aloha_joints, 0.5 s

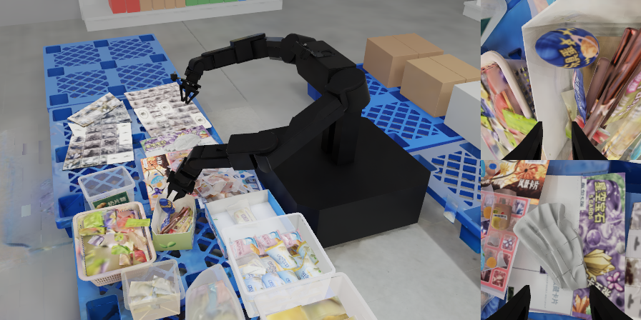R joints -19 71 25 -80 -84 13 56, 425 -495 232, 44 26 -86, 17 -96 -20, 47. L joints 68 -13 -85 47 -4 -45 -14, 631 74 140, 45 -21 -87, -78 38 -50, 23. Camera 867 1484 1270, -28 -78 -56, -94 34 0
[1.195, -0.226, -1.476, 0.827, -0.075, -0.789, -0.238, 0.23, -0.331, 1.247, 0.440, -1.398, -1.465, 0.227, 0.974, 0.47]

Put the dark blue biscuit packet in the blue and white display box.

[1.155, -0.248, -1.480, 0.853, -0.093, -0.747, -0.240, 0.24, -0.331, 1.247, 0.440, -1.398, -1.465, 0.227, 0.974, 0.48]
